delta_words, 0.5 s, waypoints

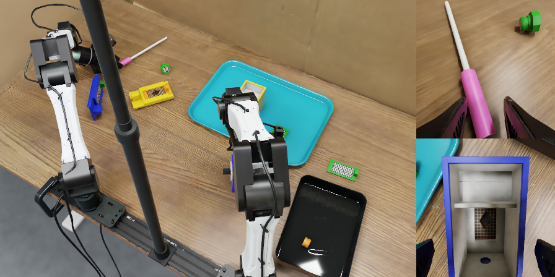R 112 962 577, 26 96 0, 2 0 -100, 89. L -322 1035 1025, 77 56 30, 41 -9 -91, 35. Camera 1067, -1 83 56, 100 1 0

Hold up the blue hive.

R right 10 down 31 tipaway 0 open 1 L left 10 up 30 away 5 tipaway 5 tipleft 1 open 1
